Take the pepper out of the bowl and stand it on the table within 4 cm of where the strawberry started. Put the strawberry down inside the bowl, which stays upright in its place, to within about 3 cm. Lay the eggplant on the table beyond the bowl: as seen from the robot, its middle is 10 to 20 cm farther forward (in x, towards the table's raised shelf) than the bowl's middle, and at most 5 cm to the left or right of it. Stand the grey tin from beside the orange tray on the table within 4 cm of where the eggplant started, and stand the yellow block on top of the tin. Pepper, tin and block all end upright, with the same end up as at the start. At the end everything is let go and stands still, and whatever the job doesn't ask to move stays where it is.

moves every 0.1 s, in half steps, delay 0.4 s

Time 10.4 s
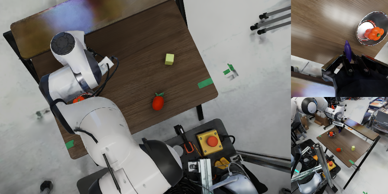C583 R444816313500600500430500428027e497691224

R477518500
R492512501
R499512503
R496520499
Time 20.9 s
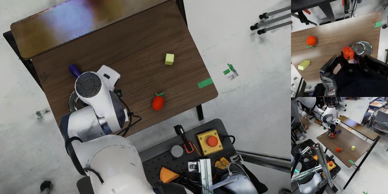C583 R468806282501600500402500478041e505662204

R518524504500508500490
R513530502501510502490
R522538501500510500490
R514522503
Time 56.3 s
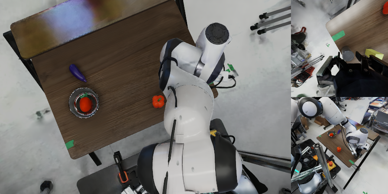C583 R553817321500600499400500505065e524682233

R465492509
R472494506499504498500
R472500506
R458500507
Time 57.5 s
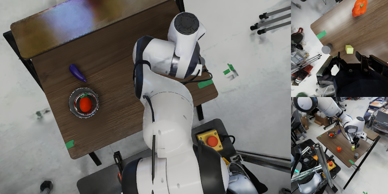C583 R529808325500600499400500507065e517678227

R490506502
R494502502
hold
hold
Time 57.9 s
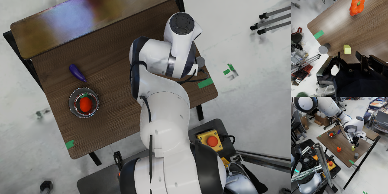C583 R527810325500600500400500508065e516679228

hold
R501520502500502500491
R501536502500502500491
R501546502500502500494
R499526503
R497514503
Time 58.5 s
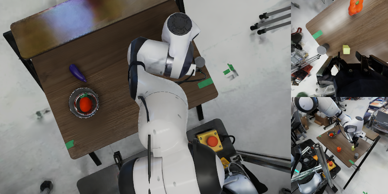C583 R526810325500600500400500508063e515680228

R499512503
R500520500
R501520502
R498516501
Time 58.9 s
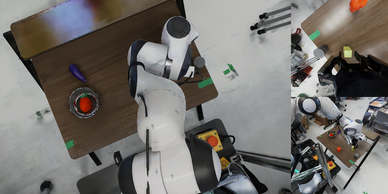C583 R526817326500600500400500510056e515684230

R498514501
R498514501
R499512503
R499506503
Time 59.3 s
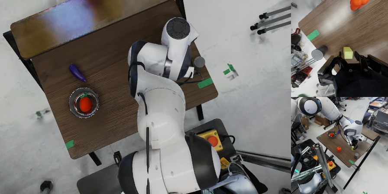C583 R526820325500600500400500510056e515686231

hold
hold
hold
hold
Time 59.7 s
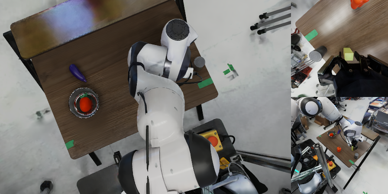C583 R526823325500600500400500510056e515687232

R500500500500500500460
R500500500500500500460
R500500500500500500460
R500500500500500500460
R500500500500500500465
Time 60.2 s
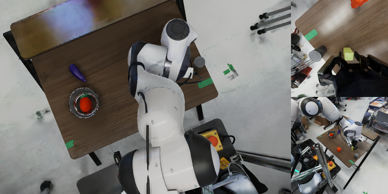C583 R526823326500600500400500510054e515687232

R500498500500500500470
R500450500500500500470
R500402500500500500470
R502416495
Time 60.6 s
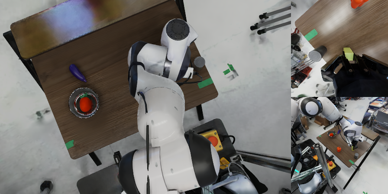C583 R526823326500600500400500510030e515687232

R503472490
R505524496
R501514502
R496490501
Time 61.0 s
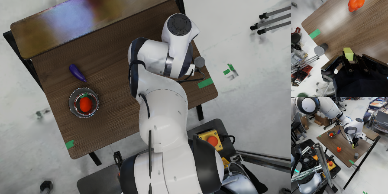C583 R525811327499600500400499509030e516682230

R501490497
R503504497
R500506500
hold
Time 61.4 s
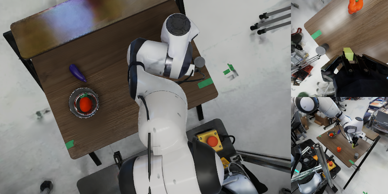C583 R525811326500600500400500510030e515680228

hold
hold
hold
R518470496
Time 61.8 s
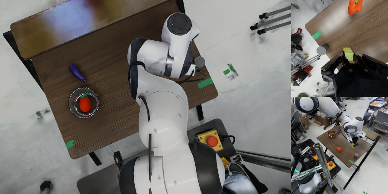C583 R526811326500600500400500510030e516679228

R538442493
R557442486
R560466482
R563498485
R562500488
R537496491
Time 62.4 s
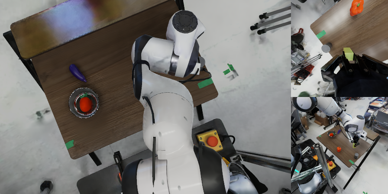C583 R531804325500600500400500510030e518676226

R531498491
R527504492
R540506492
R528504494
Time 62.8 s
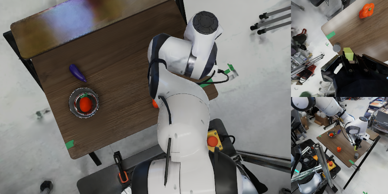C583 R543801323500600500401500510030e522673225

R512508498
R503514497
R510518498
R510516498
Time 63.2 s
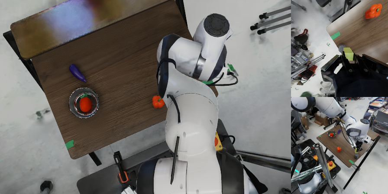C583 R550802321500600500400500510030e525672226

R508514499
R506512500
R508514499
R504510501
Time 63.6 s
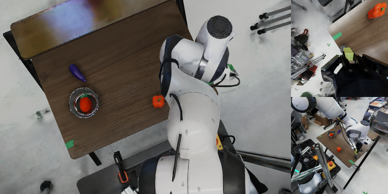C583 R552804321500600500400500510030e526673226

R501506502
hold
hold
hold
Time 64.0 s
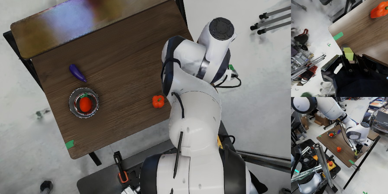C583 R554806320500600500400500510030e526674227

hold
R500500500500500500540
R500500500500500500540
R500500500500500500540
R500500500500500500540
R500450500500500500540
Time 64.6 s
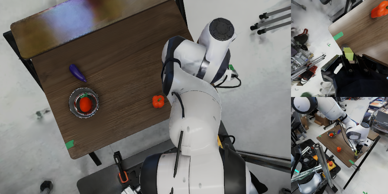C583 R554807321500600500400500510030e526674228

R500402500500500500533
R500366494498500501525
R500374489498500501516
R502438493499500498508
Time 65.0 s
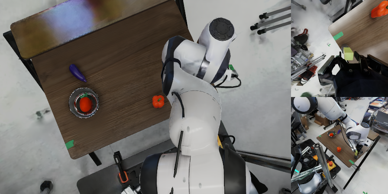C583 R554807321500600500400500510055e526674228

R501484496
R502512495
R502506499
hold
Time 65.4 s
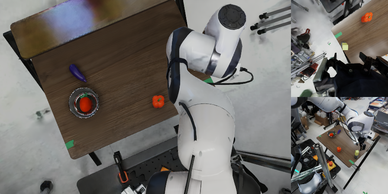C583 R553783321499600501400499509088e529664218

hold
hold
hold
hold
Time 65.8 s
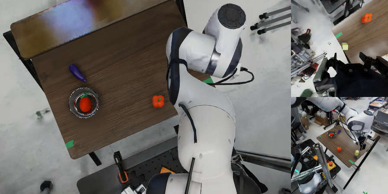C583 R554782321500600500400500509088e529663218

hold
hold
hold
hold
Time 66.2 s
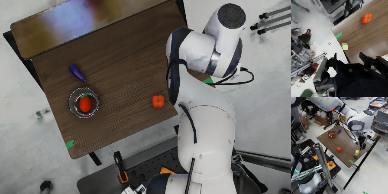C583 R553782321500600500400500509088e529663218

hold
hold
hold
hold
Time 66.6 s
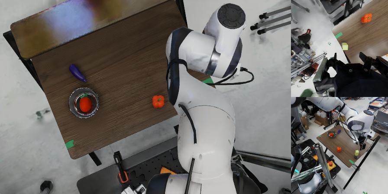C583 R553782321500600500400500509088e529663218

hold
hold
hold
hold
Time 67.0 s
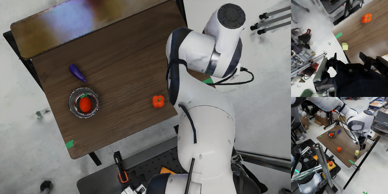C583 R553782321500600500400500509088e529663218

done
